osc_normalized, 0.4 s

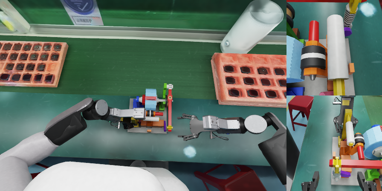R 233 -189 191, 1 83 -55, 100 0 1, 69. L 267 18 70, -1 -51 -86, -100 2 0, 20. Camera 142 -32 841, 33 1 -94, 4 -100 0

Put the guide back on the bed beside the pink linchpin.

[0.000, 0.000, 0.000, 0.000, 0.000, 0.000, -1.00, 0.000, -0.003, -0.001, 0.000, 0.000, 0.000, -0.23]
